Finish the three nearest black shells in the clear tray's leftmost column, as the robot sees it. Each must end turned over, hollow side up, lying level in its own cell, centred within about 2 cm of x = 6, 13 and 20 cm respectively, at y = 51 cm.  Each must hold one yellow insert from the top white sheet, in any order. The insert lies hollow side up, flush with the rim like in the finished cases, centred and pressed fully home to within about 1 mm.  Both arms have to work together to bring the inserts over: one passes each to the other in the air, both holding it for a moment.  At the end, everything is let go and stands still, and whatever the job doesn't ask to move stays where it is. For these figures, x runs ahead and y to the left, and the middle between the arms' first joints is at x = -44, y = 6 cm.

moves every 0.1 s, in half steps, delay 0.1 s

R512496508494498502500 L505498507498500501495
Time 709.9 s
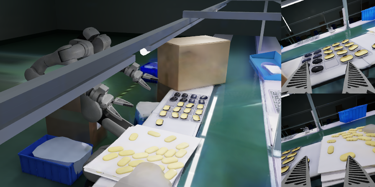C521 R481672628586538466455525414119e333634696 L526668750586538466454530417119e368632796

R521492518488496502500 L509496514498500501495
R538488533480492503495 L516494520496498501500e518512536
R547486540474490503495 L517494524494496502500e522514547
R551484547470486505500 L520498525496498501494
R552488549466486506500 L526498531494498500494
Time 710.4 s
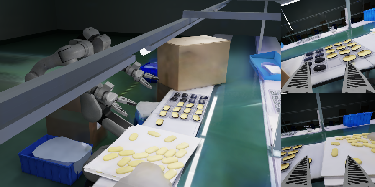C521 R488670635587535465459509409114e333638691 L529668755586538466455528415113e371635800

R550488550462486506500 L529502532490496502500e528528524
R550488548462486506500 L531506533489494504500e531526531
R546490545462486506495 L530512529491496505494
R543490542462488506495 L532510529491496503494
R540492539462486506500 L534510528491496503500
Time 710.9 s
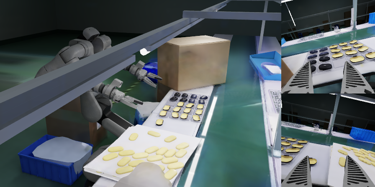C521 R500668649589528465472474408109e340649673 L537669765586538467457519412102e379642804

R538492535462484506500 L534510530489496504500e535528521
R536494534463482505500 L536510527489496506495e543528529
R535492532463482503500 L536514527493494509495
R534492534463482503494 L537514525493494509500
R535494532463482503494 L536514523493496509500
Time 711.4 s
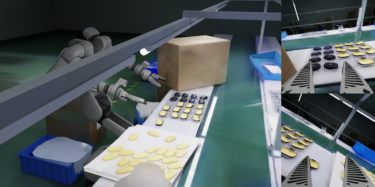C521 R509667659593522471487444418106e351657657 L545673773585542468461509408097e389651807

R534492530463482503500 L535514521493496511494
R534492530462482501500 L537514520493496511494
R534492530462482501500 L539516520495496510500
R534492528462482501500 L539518520498496511500
R533490526463482499495 L539518518500498511494e571514531
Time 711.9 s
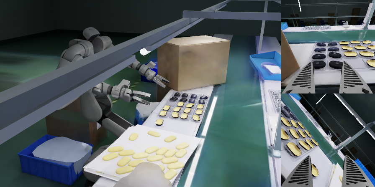C521 R515667668596517480500423436103e363660645 L553678779582548470464502407091e403658810

R533492526463484497495e543502465 L539516518502500510494
R531494527463484497500e538502475 L539518520503500509500
R528500530463484499500 L540518517503500509500
R529498532463484499500 L539518513503500508495
R531496527463484497500 L540518511503500508495
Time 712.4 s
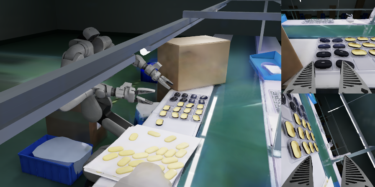C521 R522666677599511491507406465098e373660636 L562683784578556472465501406084e419660817

R531496527462484495495e526498484 L540522511503500508500
R529498532464484494495e518500491 L542522510503498508500
R515506522480490499500 L527512509
R512502521482492498500 L520512508503500503494
R513502525477490496500 L520522508503500503494e519492512
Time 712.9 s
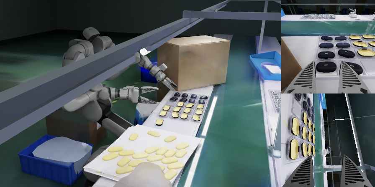C521 R528666683600507500507400493093e379659631 L570688785574561473465500406078e431660820

R515504522480490497500 L520520508501498504500
R509502514487494499500 L513510501
R507502514489494498500 L508502497
R508504516489494498500
R507504514489494498500
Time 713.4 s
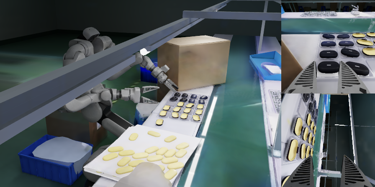C521 R530667688600505506504400508093e383659630 L573692787573563474466501406074e434659821

R507502512490494497500
R506502511490494497500 Le498492511
R504500511490496497500 Le499490513
R505500513490496497500e500504504 L500502506
R504504511494496500500
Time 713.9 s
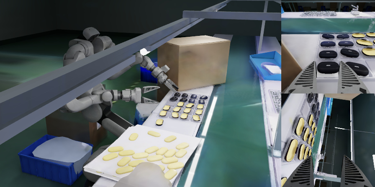C521 R531667690600503509501401516093e384658629 L573692786573563474466500406074e435658822

R502504506
hold
hold
hold
Le494478525
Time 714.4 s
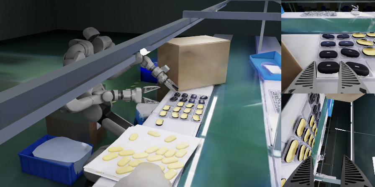C521 R532668691599504510502402518093e384659629 L574692786573563474466501406074e434657824

Le492460548
L499502509e493450556
L499502509e495444555
L502502516e498436558
L503500520e501428559
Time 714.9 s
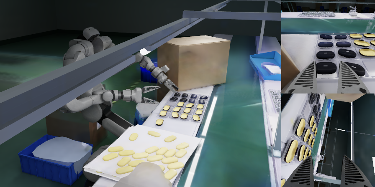C521 R532668691599503510502402518093e384659629 L573692784573563472464499407074e433650832

L502500516e504422558
L502502510e507422553
L500502506
L500502504
hold
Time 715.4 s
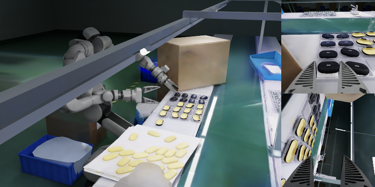C521 R532668691599503510502402518093e384659629 L573692786573563474465501406074e433639840

hold
hold
hold
hold
hold
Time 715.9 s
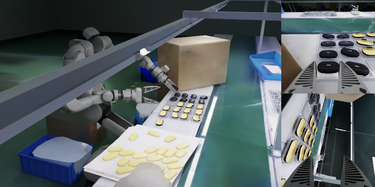C521 R532668691599503510502402518093e384659629 L573692786573563474466501406074e434636842

hold
hold
R512496515485494495494 L501512497
R526490529469488492494 L500524496
R530496536465484492500 L499530496
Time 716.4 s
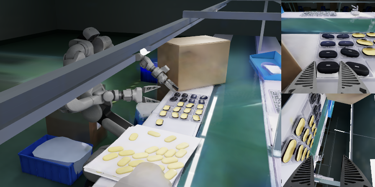C521 R533667693599502513499403525088e385659628 L574693786573563474466500406074e434636842

R528496536464484490500 L499528498
R528502535464486490500 L500522500
R528502536465486492500 L500516500
R527500539465484492495 L500510500
R527500539464484490495 L500506500
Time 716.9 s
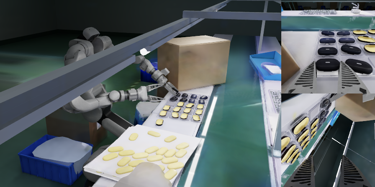C521 R540666703597500526486417553086e394658625 L574698786573563474466500406074e434637841

R527502539464484490500 L498506501500500500490
R528500541466484489500 L497504499500500500490
R528498541467484486500e535502502 L497504499500500500492
R528500541467484485500e534502507 L498504501500502500493
R527502543467484485495 L498498501502502499493
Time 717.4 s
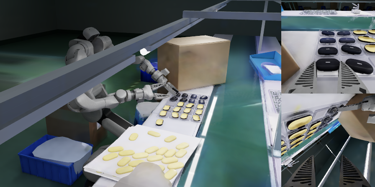C521 R547666713592500539469439573082e404656624 L574698786574562474466500406072e434637841

R527500543468484484495 L498492501
R526498548468484482500 L500484500
R528498547468484482500 L501476497
R529498549470482481500 L503468490
R529500549470482481500 L504464488
